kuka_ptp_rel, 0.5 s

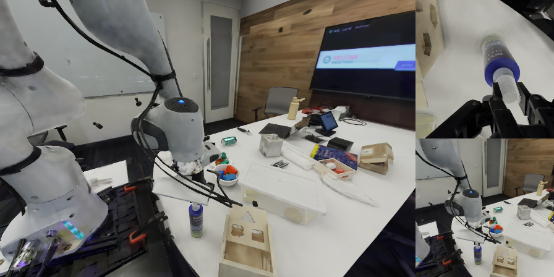R joints -47 9 32 -165 35 176 -96, 329 -103 182, 10 11 -99, -70 71 1, 23. Camera 186 -431 590, 46 77 -44, 86 -51 -1

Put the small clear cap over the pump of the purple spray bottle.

PTP_REL {A1 -0.68, A2 -1.50, A3 1.04, A4 -0.29, A5 1.28, A6 -1.14, A7 -0.29}
GRIP(51.6)
